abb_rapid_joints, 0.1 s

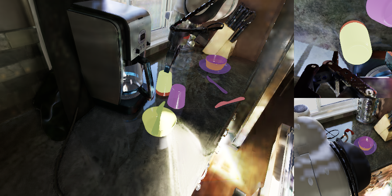R joints 5 4 -5 -126 4 141 -23, 586 5 132, 16 4 -99, -33 94 -2, 80. Camera 264 531 430, 51 -61 -61, -76 -65 2
MoveAbsJ [4.7,4.2,-5.0,-125.8,3.8,140.8,-22.8], vmax, fine, tool0;
g_MoveTo 79.6;

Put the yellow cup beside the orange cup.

MoveAbsJ [4.3,6.0,-4.9,-124.5,5.6,141.0,-25.2], vmax, fine, tool0;
g_MoveTo 79.8;
